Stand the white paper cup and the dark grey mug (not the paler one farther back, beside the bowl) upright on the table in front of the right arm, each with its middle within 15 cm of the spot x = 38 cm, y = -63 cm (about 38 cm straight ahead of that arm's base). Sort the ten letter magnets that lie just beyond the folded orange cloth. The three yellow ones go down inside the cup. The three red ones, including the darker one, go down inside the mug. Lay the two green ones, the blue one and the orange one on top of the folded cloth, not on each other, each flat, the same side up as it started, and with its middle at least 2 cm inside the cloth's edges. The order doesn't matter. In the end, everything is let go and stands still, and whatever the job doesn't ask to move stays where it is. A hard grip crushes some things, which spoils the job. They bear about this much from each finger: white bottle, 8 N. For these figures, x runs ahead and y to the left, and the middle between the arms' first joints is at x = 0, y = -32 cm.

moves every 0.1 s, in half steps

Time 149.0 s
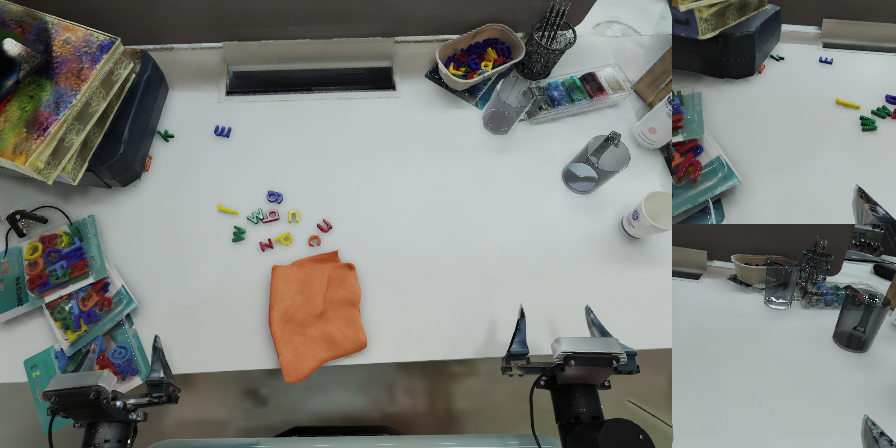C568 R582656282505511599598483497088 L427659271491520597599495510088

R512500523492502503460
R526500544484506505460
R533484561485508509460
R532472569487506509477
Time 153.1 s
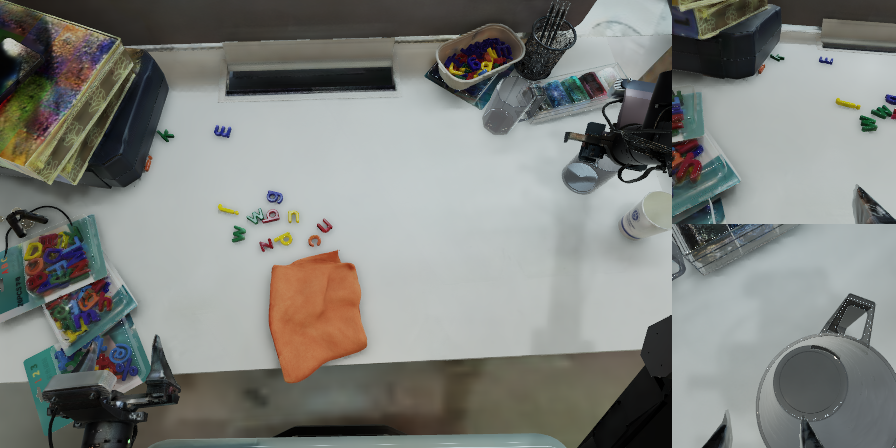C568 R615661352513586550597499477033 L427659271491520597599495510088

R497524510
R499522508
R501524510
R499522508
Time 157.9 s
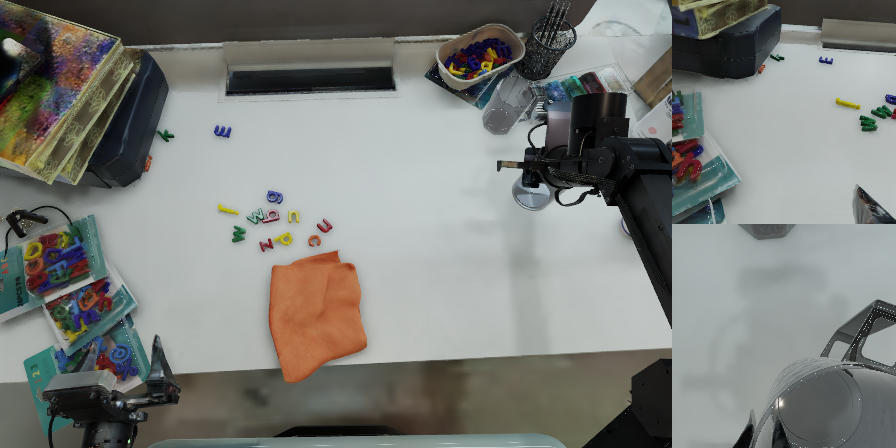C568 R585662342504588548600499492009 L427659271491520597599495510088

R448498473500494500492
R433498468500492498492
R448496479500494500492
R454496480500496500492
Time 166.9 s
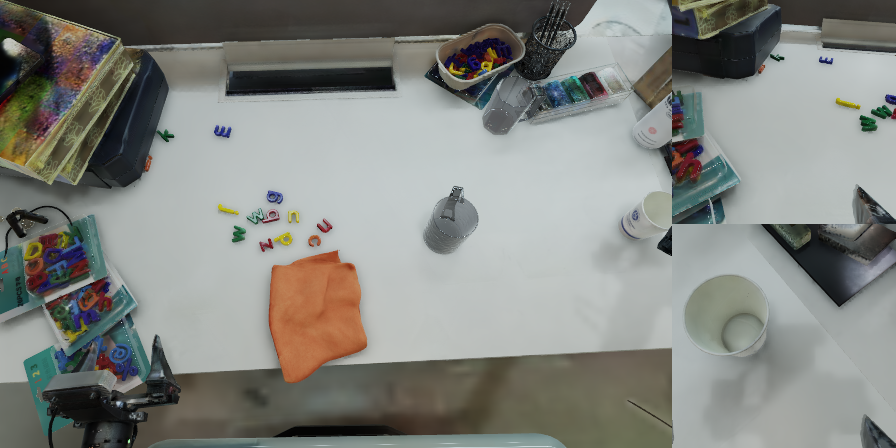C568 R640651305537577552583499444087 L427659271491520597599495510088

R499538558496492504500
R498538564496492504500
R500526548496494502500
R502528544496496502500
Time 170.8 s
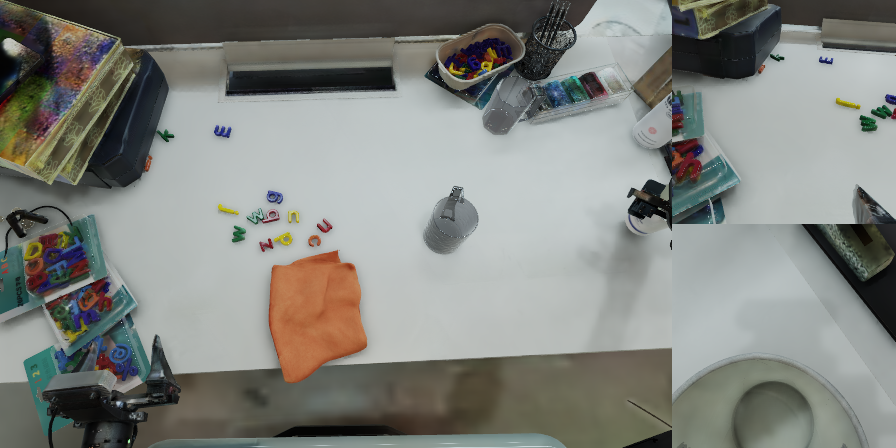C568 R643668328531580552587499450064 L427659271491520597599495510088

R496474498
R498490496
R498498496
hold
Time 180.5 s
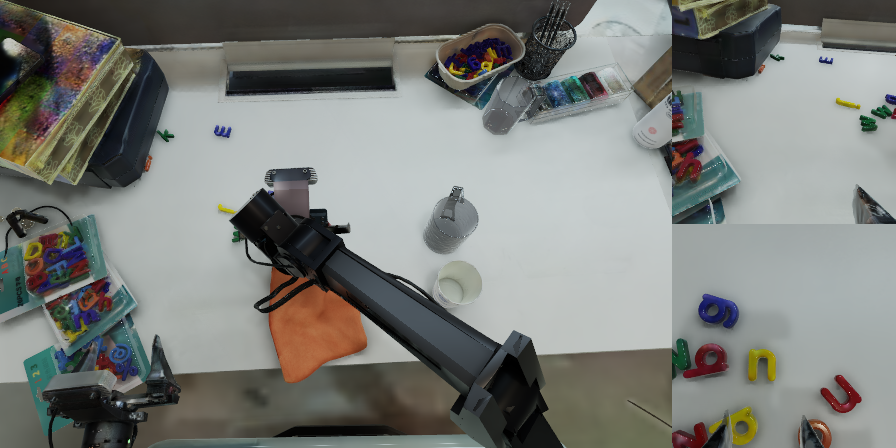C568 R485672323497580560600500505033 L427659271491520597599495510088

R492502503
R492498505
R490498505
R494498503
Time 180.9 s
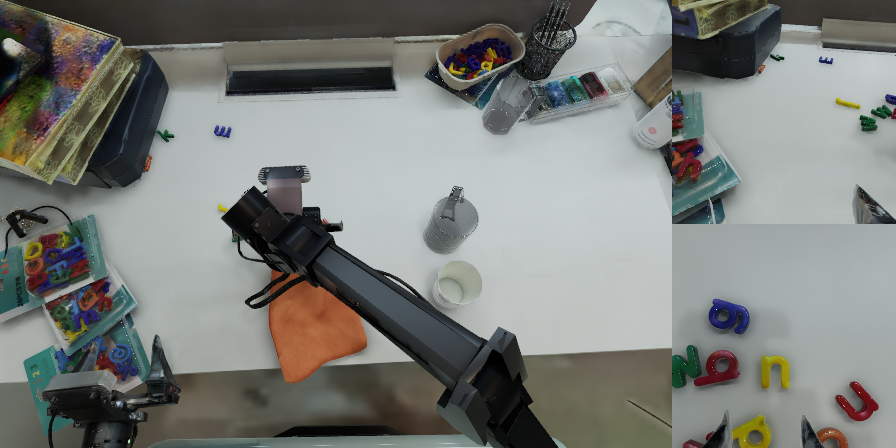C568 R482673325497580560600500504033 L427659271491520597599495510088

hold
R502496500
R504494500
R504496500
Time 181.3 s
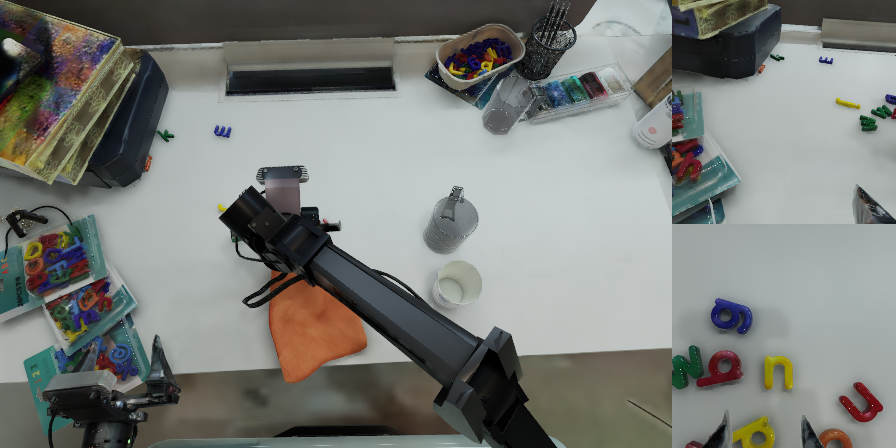C568 R482673325498580559600500504033 L427659271491520597599495510088

R504496500
R504496500
R504496500
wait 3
R499514508
R498532518
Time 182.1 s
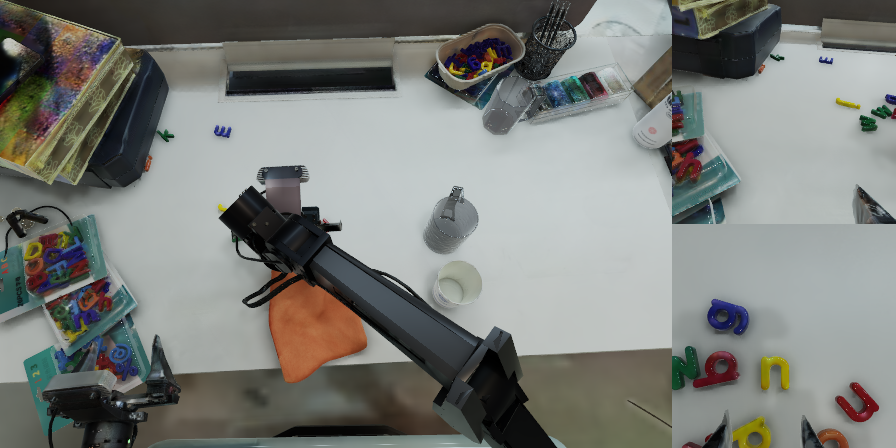C568 R482674325499580560600499504033 L427659271491520597599495510088

R500544524
R500546524
R498534520
R497528514
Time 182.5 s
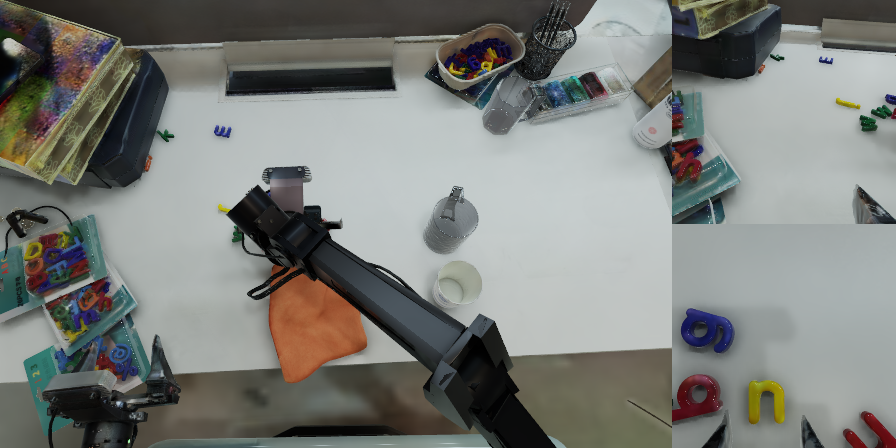C568 R483681329500580560600498503033 L427659271491520597599495510088

R495524510
R495522508
R497522506
R498520502
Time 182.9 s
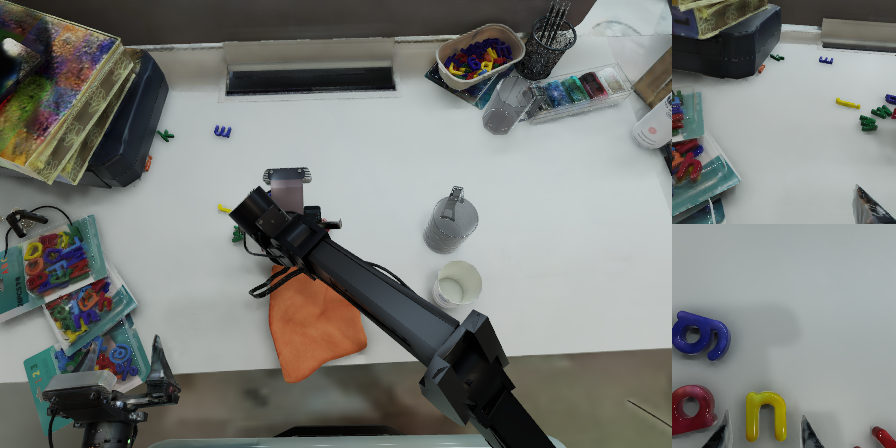C568 R483684330500580560600499503033 L427659271491520597599495510088

R498520502
R498522502
R498520502
R496514500
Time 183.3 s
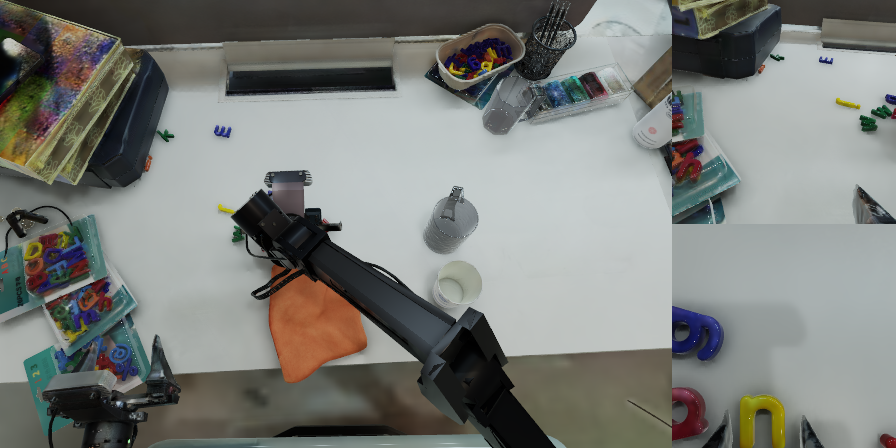C568 R483687330500580560600498503033 L427659271491520597599495510088

R496508500
R496506500
R498506500
R498506500
R498504500
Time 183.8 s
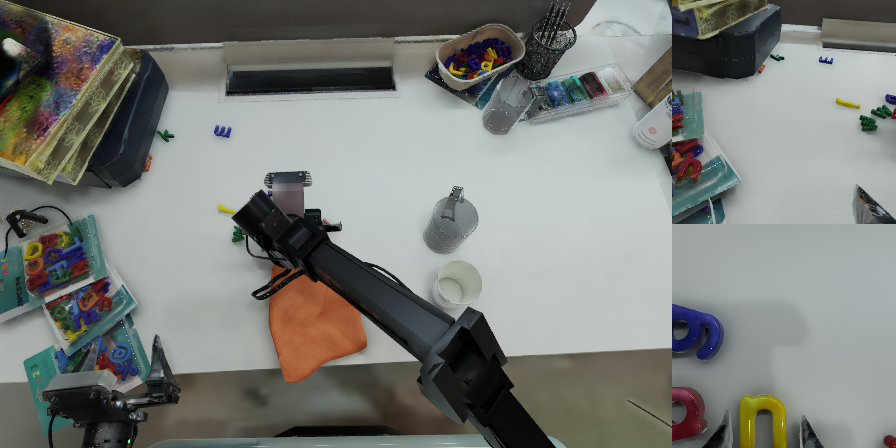C568 R482687330499580560600499503033 L427659271491520597599495510088

R498502500
hold
hold
hold
hold
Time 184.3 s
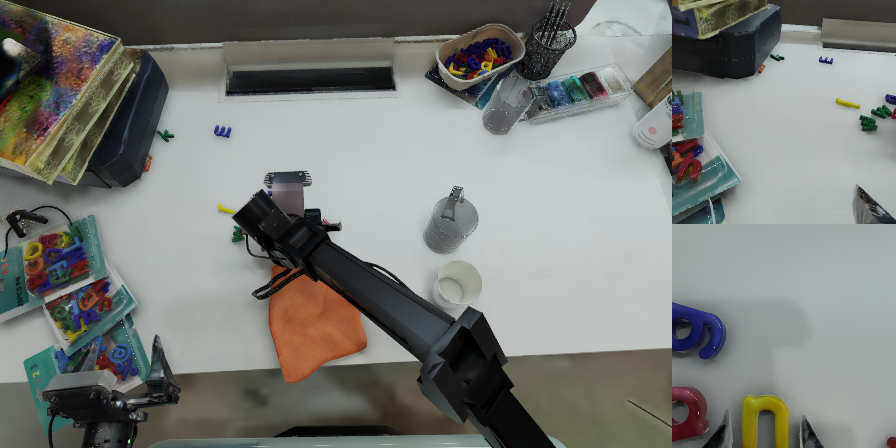C568 R482687330498580560600499504033 L427659271491520597599495510088

R500500500500502500481
R500502500500502500481
R500500500500500500490
hold
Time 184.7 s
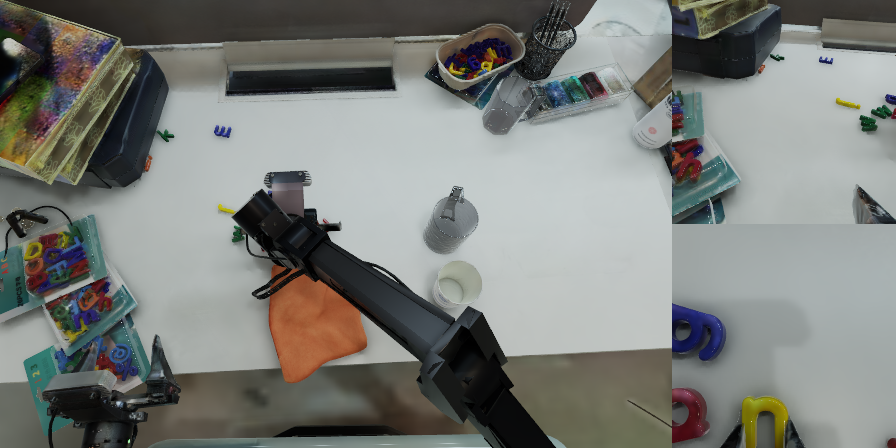C568 R482687330499580560600499504019 L427659271491520597599495510088

R500500498500500500495
R500502498500500500495
R500478498500500500506
R500454498
R500440498
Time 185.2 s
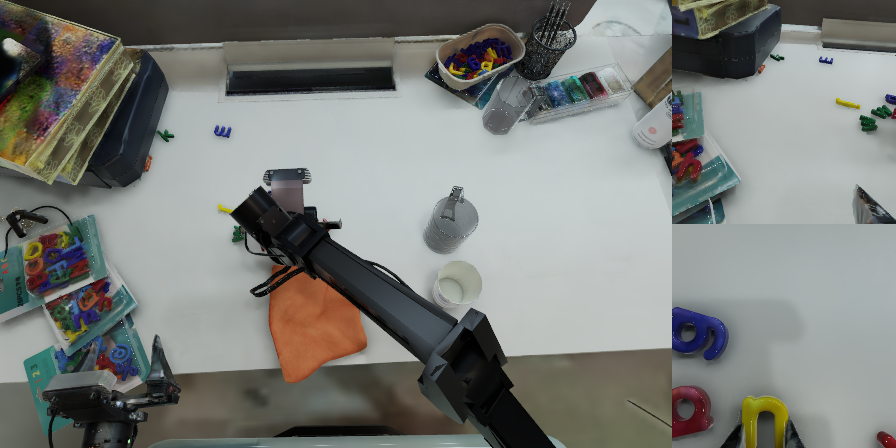C568 R482684330499580559600499504019 L427659271491520597599495510088

R498436500
R500458498
R500476498
R500490498
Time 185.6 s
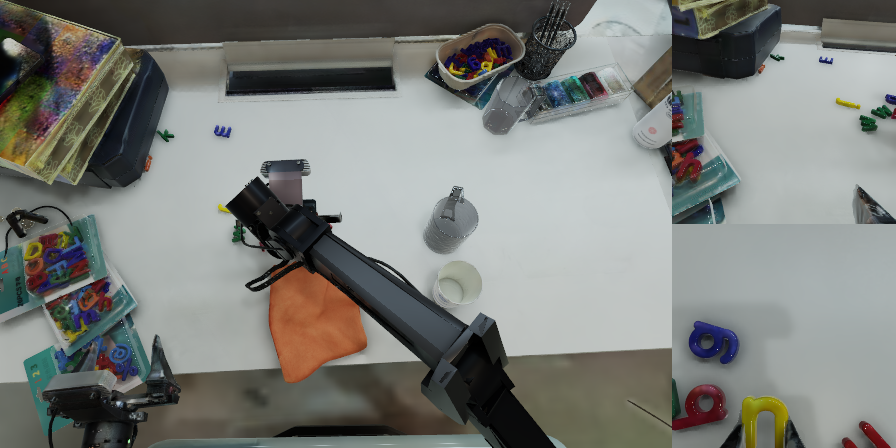C568 R482679330499581559600498504019 L427659271491520597599495510088

R498490500
R498490500
R498490500
R498490500
R498492500
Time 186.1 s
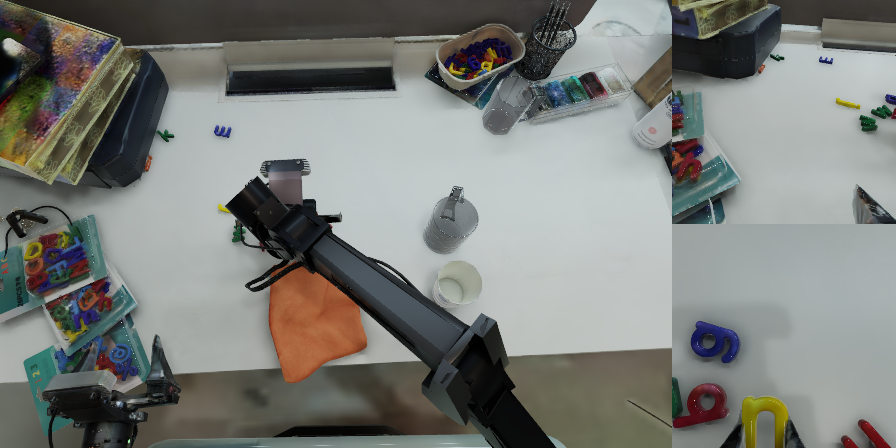C568 R482678330499580559600499504019 L427659271491520597599495510088

R498496500
hold
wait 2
R523488490494500499500
R546480478488502499500
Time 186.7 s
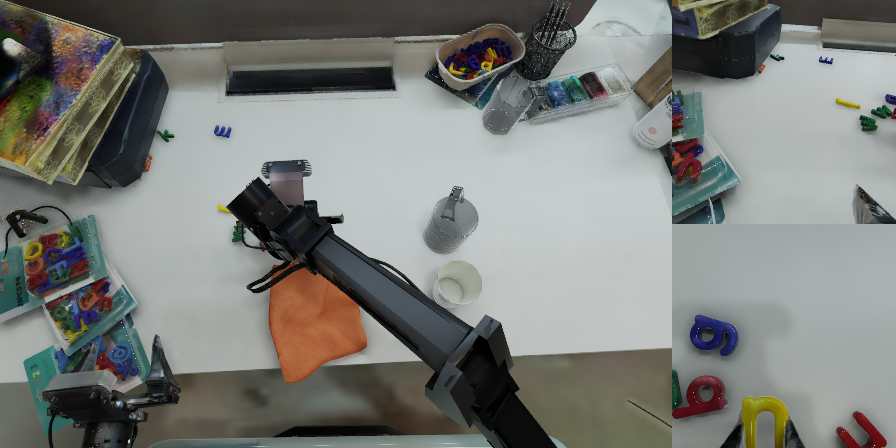C568 R484676329499582558600499504019 L427659271491520597599495510088

R563474469484502499500
R571480468482502498500
R571484464480500498500
R544492476486500499500
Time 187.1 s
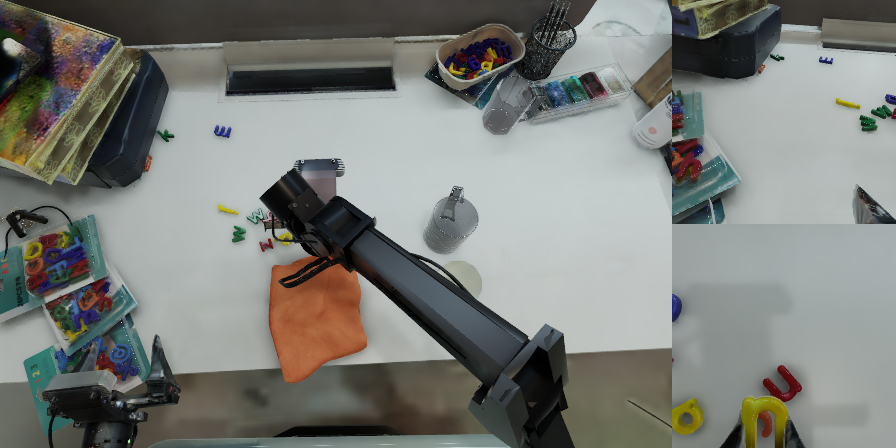C568 R496670323499587550600499502019 L427659271491520597599495510088

R542490476486498499500
R553490468482498498500
R568482462480500496500
R548490478488500497500
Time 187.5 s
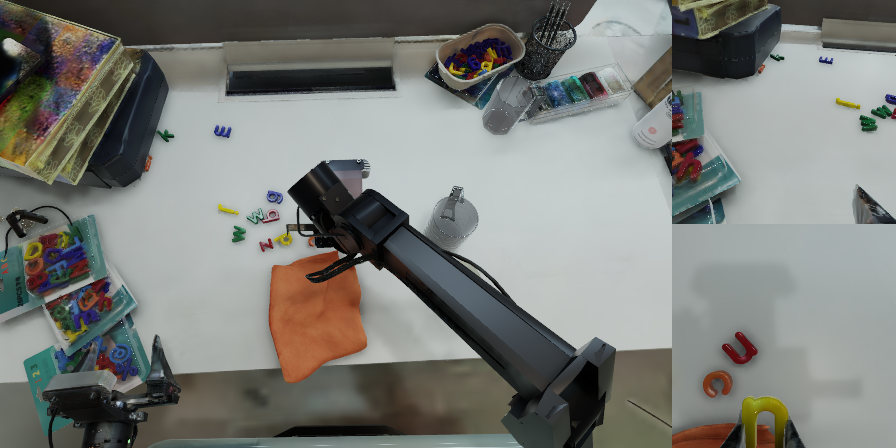C568 R506666319500590543600500502019 L427659271491520597599495510088

R546494474486500497500
R553492466482498498500
R568482462480500498500
R546490476486500497500
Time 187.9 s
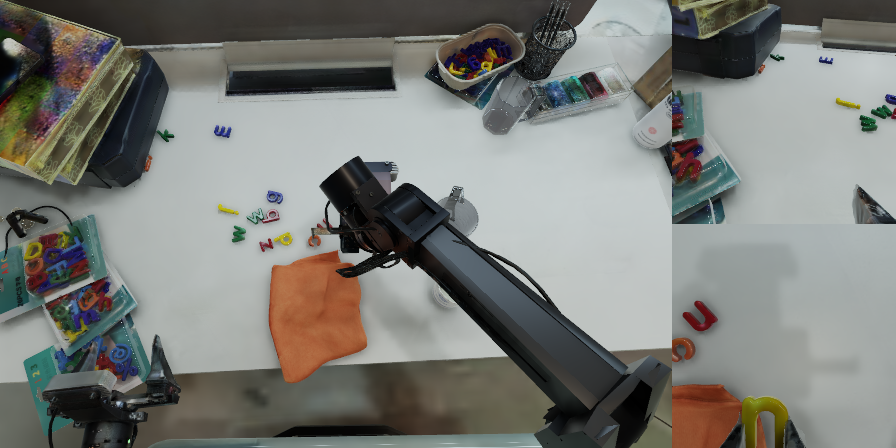C568 R515662314500594535600500501019 L427659271491520597599495510088

R546494474484498497500
R553492465480498498500
R570482460478500498500
R547492472484500497500
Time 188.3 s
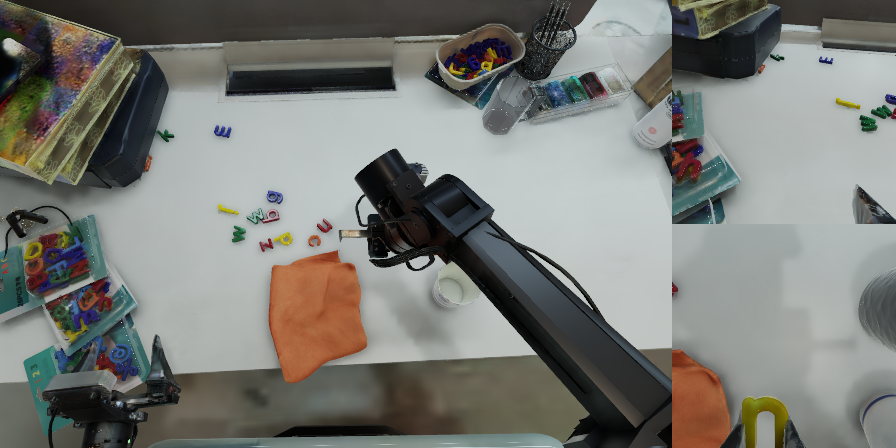C568 R525658309500596527600499501019 L427659271491520597599495510088

R545498470482498496500
R553498463478498498500
R572490458476500498500
R549496470484498499500
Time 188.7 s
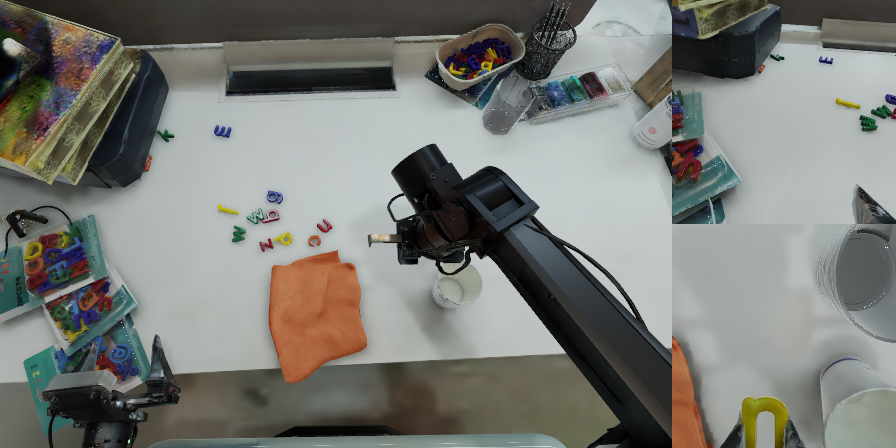C568 R535656304501599517600499501019 L427659271491520597599495510088

R545506470484498499500
R545510468484498499500
R553508468484498497500
R543508472486498499500
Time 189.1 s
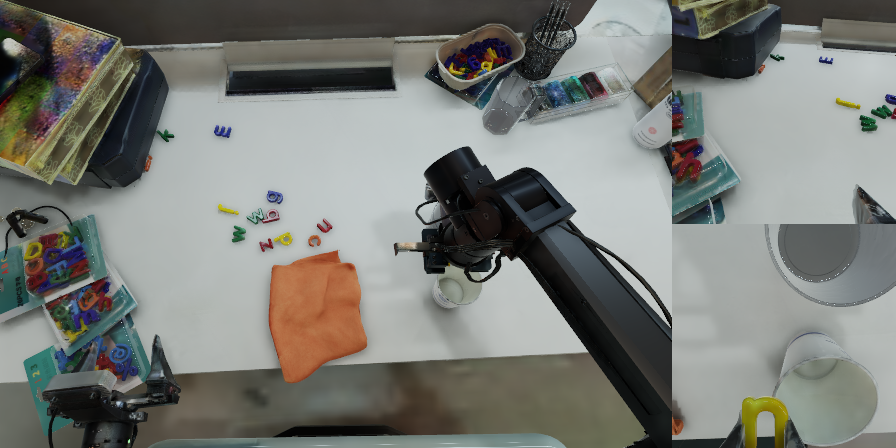C568 R543656299501599511600499501019 L427659271491520597599495510088

R530508477486498499500
R524510480488498499500
R522510482490498499500
R519510484490500499500
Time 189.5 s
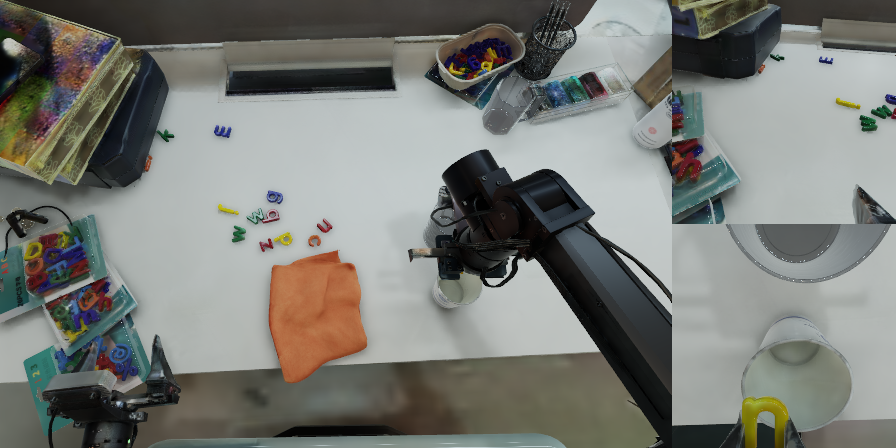C568 R548656297501600506600498502019 L427659271491520597599495510088

R517508485490500499500
R515510485490500499500
R515510485492498499500
R515508485492498499500
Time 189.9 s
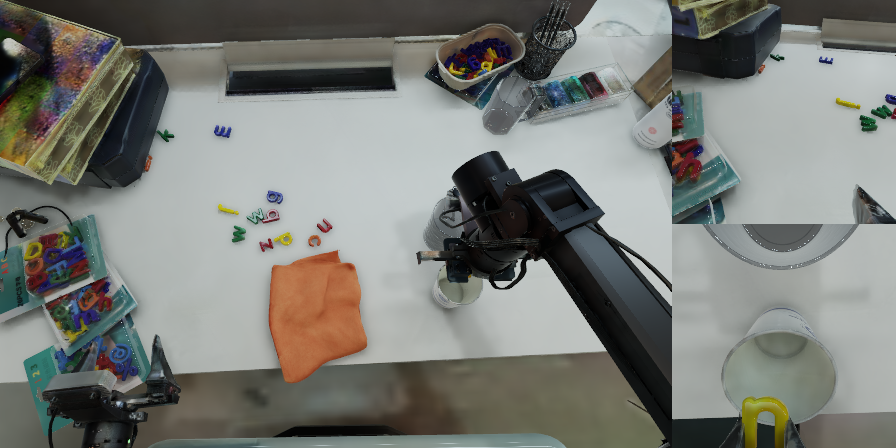C568 R550657295502600504600498502019 L427659271491520597599495510088

R511506489492500499500
R505506490494500499500
R503508492494500501500
R501508492
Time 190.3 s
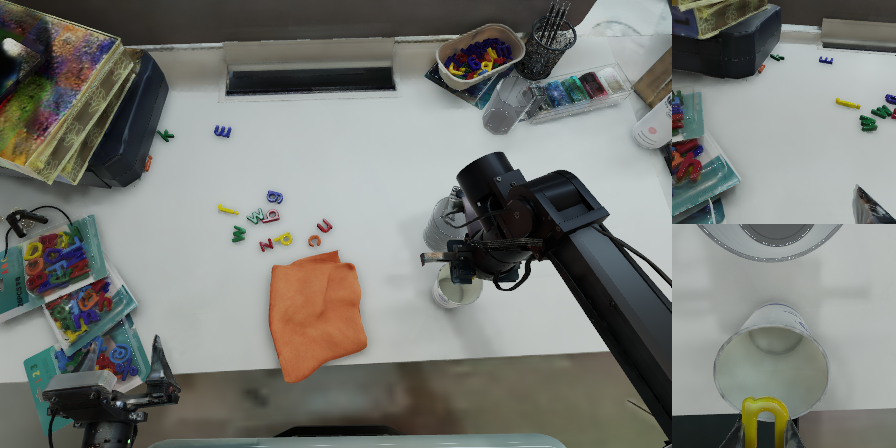C568 R551657295502600503600498502019 L427659271491520597599495510088

R501506494
R501506494
R502506496
R502506496
R500504498
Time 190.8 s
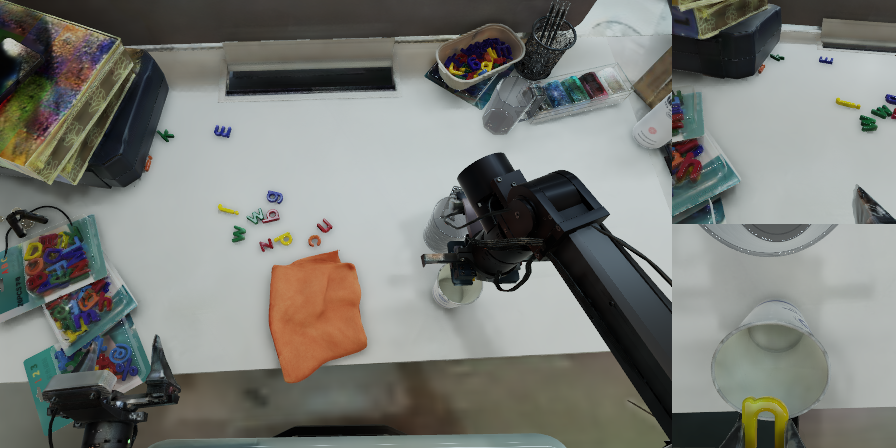C568 R552657294501600501600499502019 L427659271491520597599495510088

hold
hold
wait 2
R498522500
R498542500
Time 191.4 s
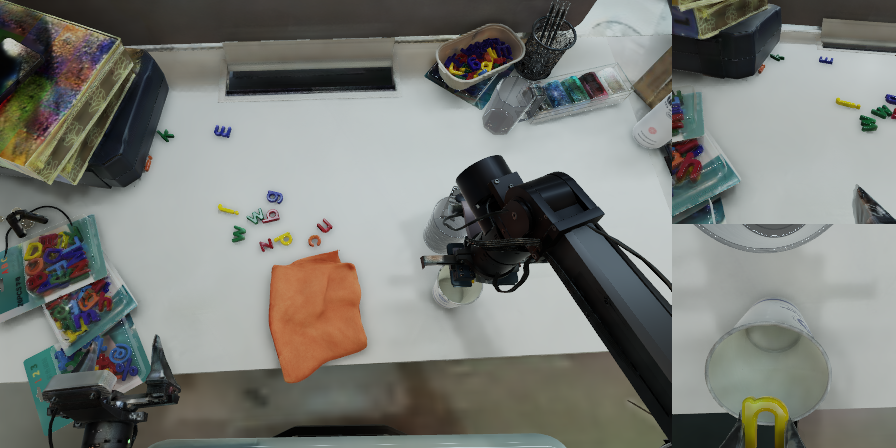C568 R552660293502600500600498502019 L427659271491520597599495510088

R498552502
R495544508
R495536508
R495530506
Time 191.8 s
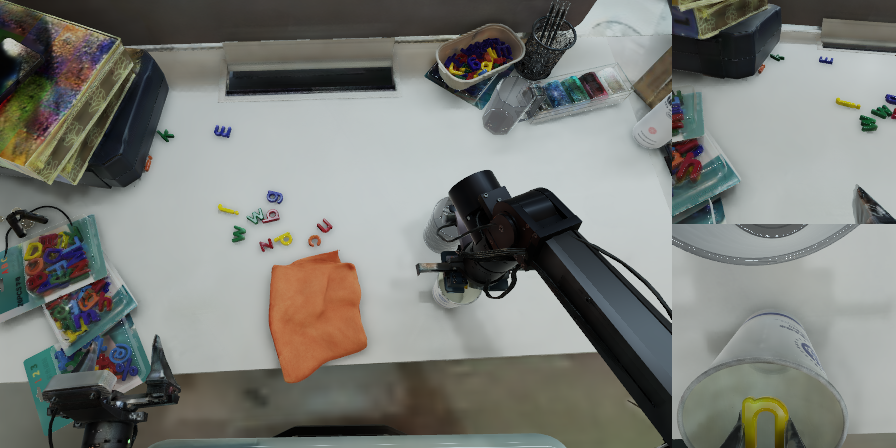C568 R552668294502600500600498502019 L427659271491520597599495510088

R498526504
R498520504
R498518504
R498518504
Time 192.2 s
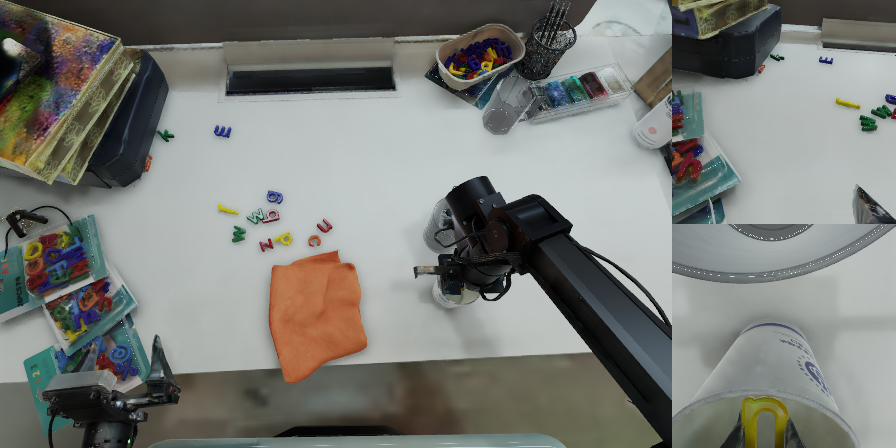C568 R552672294502600500600498502019 L427659271491520597599495510088

R498514504
R498514504
R498514502
R498510502500498500514
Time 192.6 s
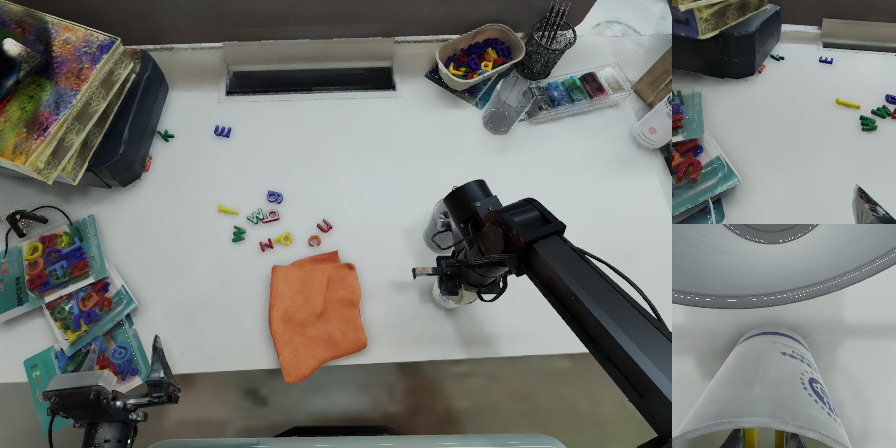C568 R552675294502600500600498502021 L427659271491520597599495510088

R498504502502498500506
hold
hold
hold
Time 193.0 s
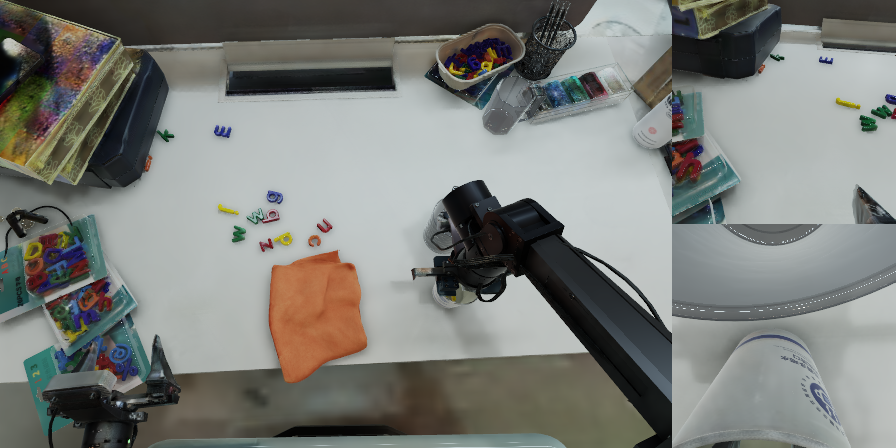C568 R551675294502600500600498502025 L427659271491520597599495510088

hold
hold
hold
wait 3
R500470500
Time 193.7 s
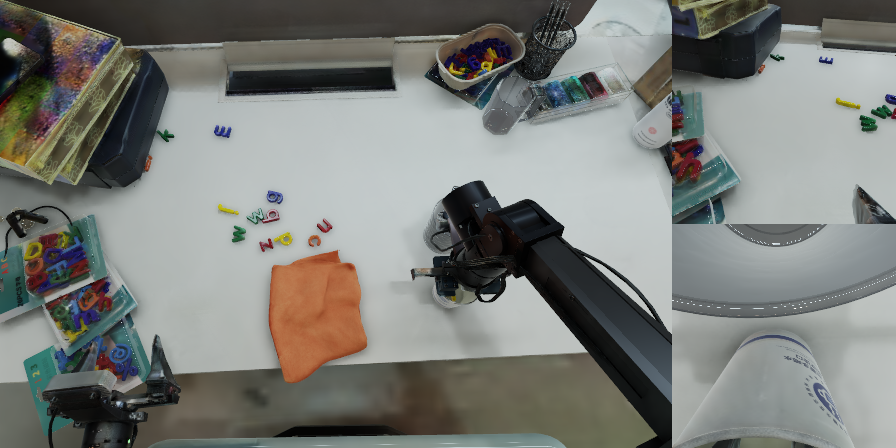C568 R551674294501600501600499503025 L427659271491520597599495510088

R500440500
R486416503500498500500
R472410504500496500500
R451448510504490500500
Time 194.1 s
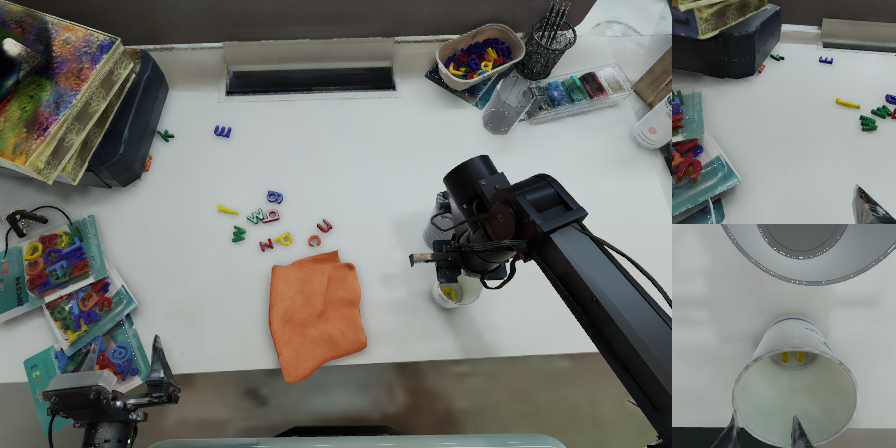C568 R547659297500600505600500506025 L427659271491520597599495510088

R439490513506488501500
R430512520508486501500
R456506520506492501500
R456508522508492501505
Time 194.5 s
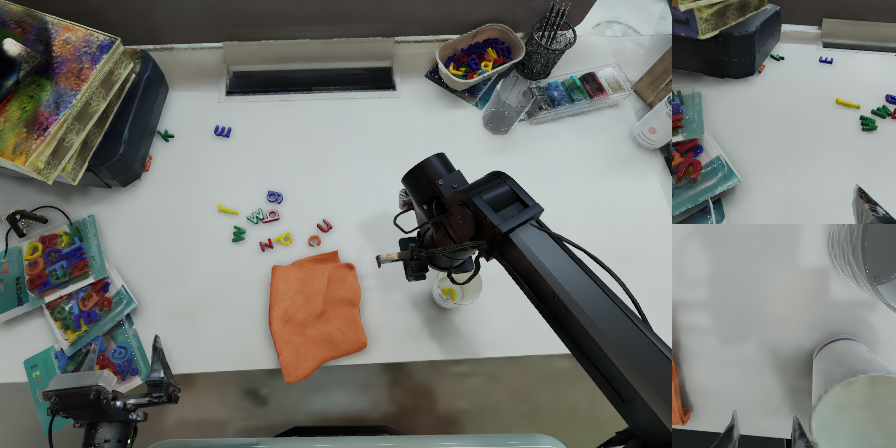C568 R535660299498600508599501515026 L427659271491520597599495510088

R446514523510490501505
R429520528512488503500
R454512520508494503500
R456514522510492503500
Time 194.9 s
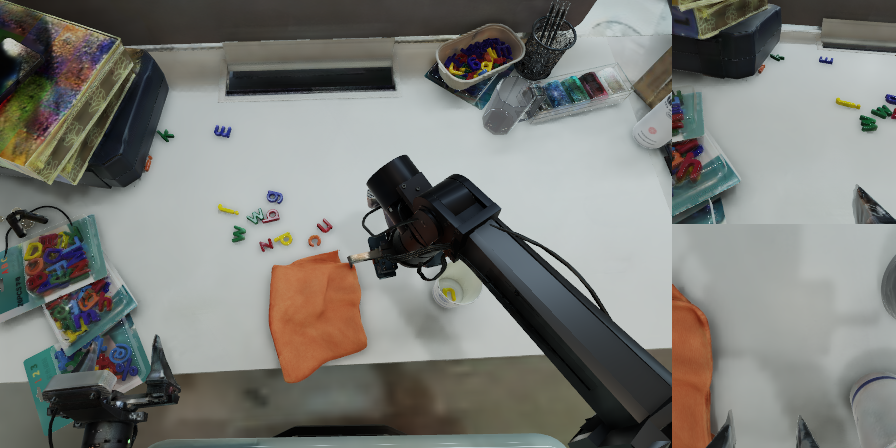C568 R525662302495599513597502523030 L427659271491520597599495510088

R446518525512488501500
R427524530514484503500
R452516522510490503500
R456516524512490503500
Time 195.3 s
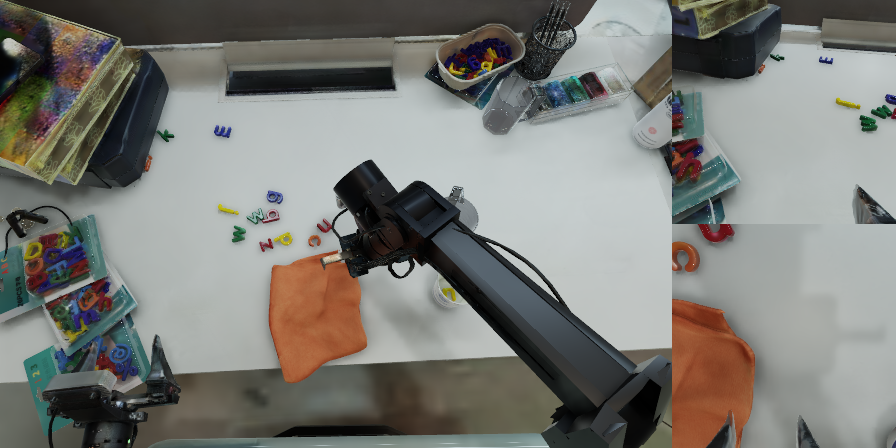C568 R515666305492598518595502530030 L427659271491520597599495510088

R445520527512488501500
R429526530514484503500
R452518520510490503500
R456514522512490503500
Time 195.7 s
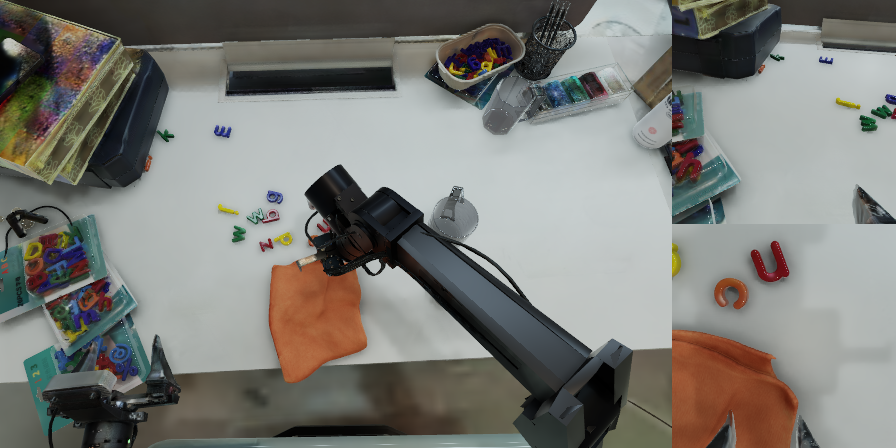C568 R504670309488597523592502538030 L427659271491520597599495510088

R445518527512488503500
R427526530514484503500
R452518520510490501500
R458514520510490501500
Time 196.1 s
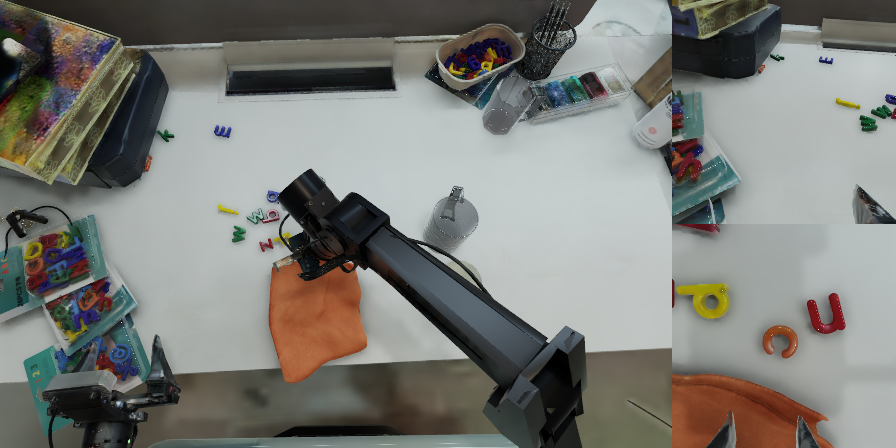C568 R494674312485595527589501546030 L427659271491520597599495510088

R458512524512490503500
R452518522510490503500
R458514518508492503500
R466510517508494501500
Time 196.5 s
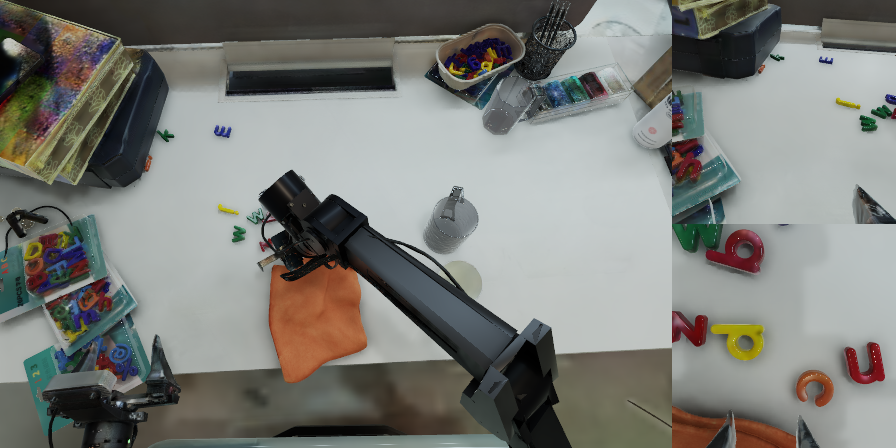C568 R486677315481594530586501552030 L427659271491520597599495510088

R481504512506496501500
R485504511506496501500
R485504513506498503500
R481506512506498503500
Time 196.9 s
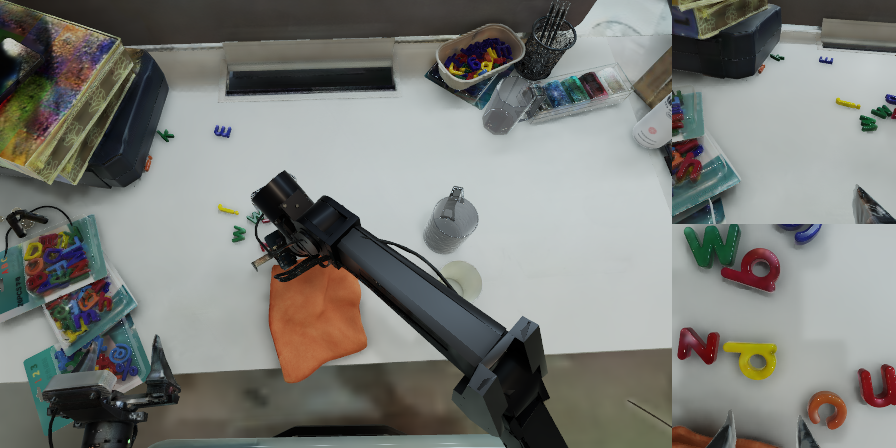C568 R483678316480593531584500554030 L427659271491520597599495510088

R481506510506498501500
R483504511506496501500
R483504513506496501500
R487502513
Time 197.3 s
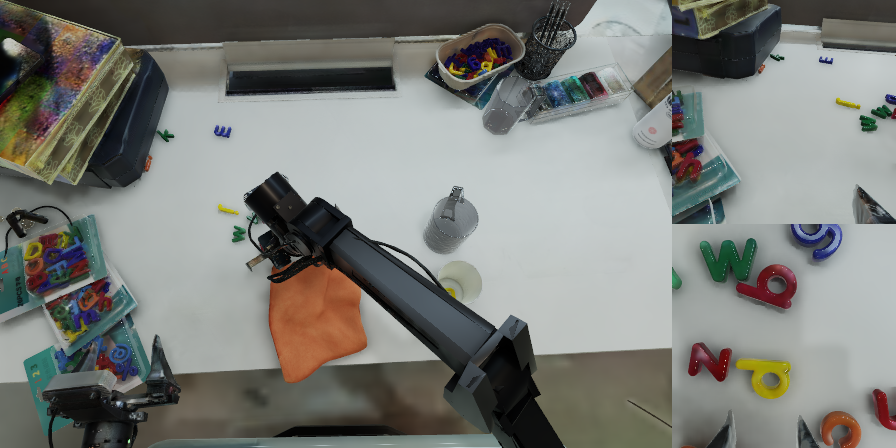C568 R481679317479592533583499556030 L427659271491520597599495510088

R491502507
R497500506
R499500506
R499500506
R499500506
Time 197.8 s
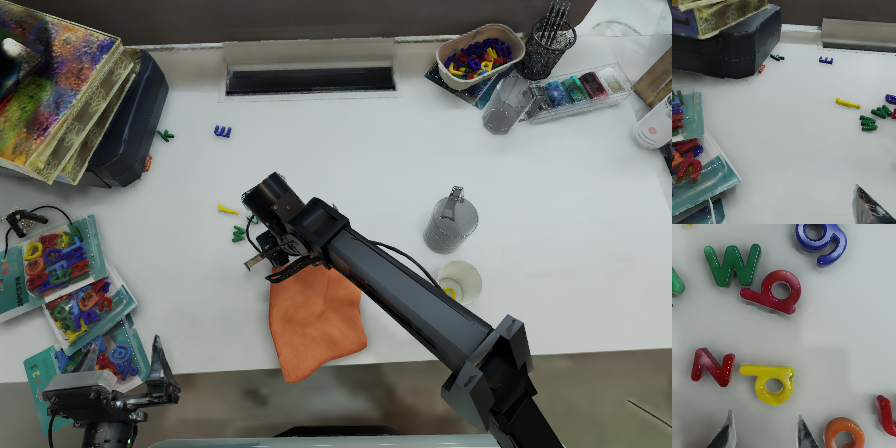C568 R480679317479592533583499556030 L427659271491520597599495510088

R499500506
hold
hold
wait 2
R500514502
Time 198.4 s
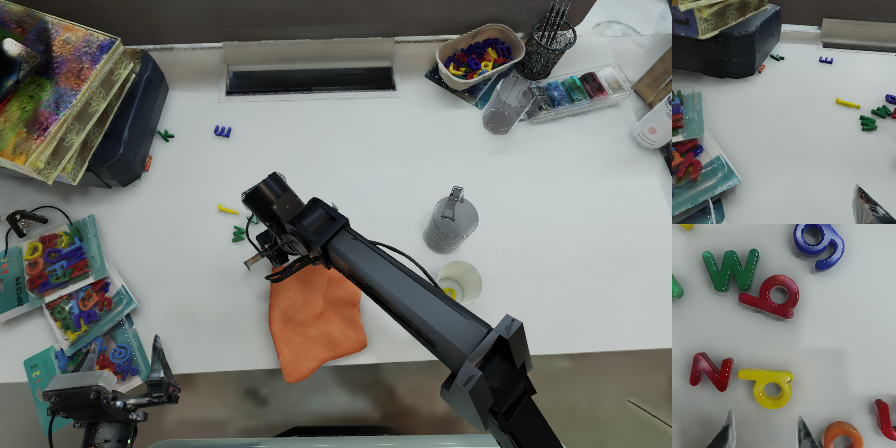C568 R480679318479592534583499556030 L427659271491520597599495510088

R497524506
R498528504500502500500
R500524502
R500518502
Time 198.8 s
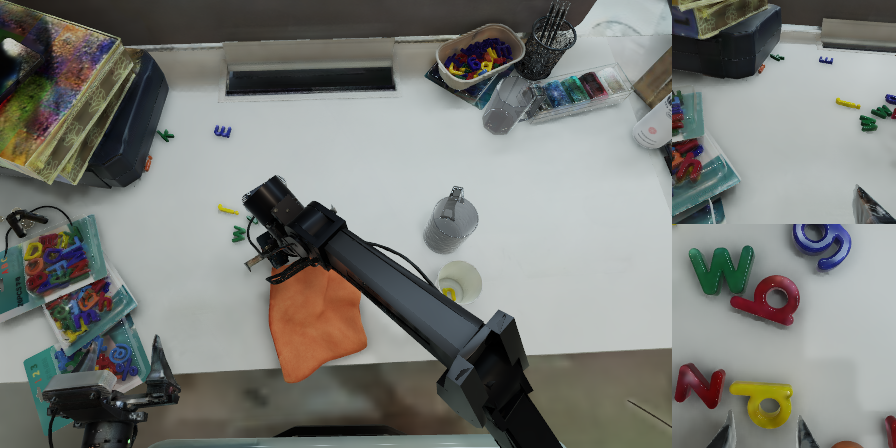C568 R479684319479591534583499556030 L427659271491520597599495510088

R500518502
R502514500
R502514498
R500516498
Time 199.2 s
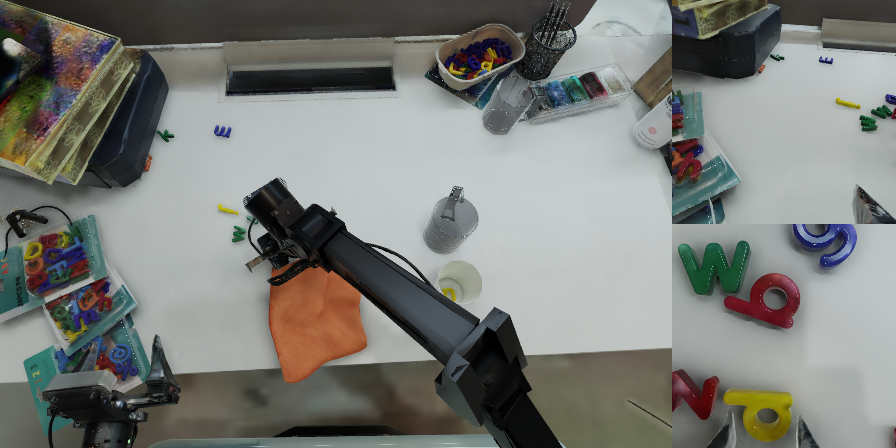C568 R479686319479591534583499556030 L427659271491520597599495510088

R500518498
R500512498
R502506498
hold
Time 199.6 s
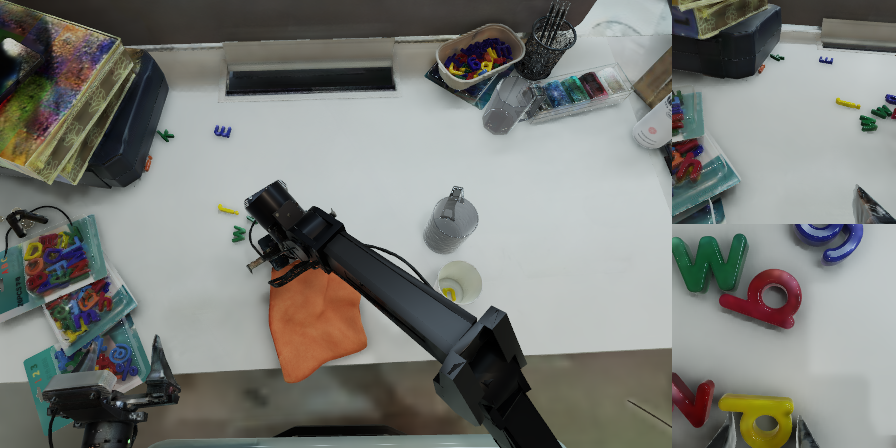C568 R479688319479591534583499556030 L427659271491520597599495510088

hold
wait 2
R502502498498502500487
R502502498498500500487
R502502498498500500492
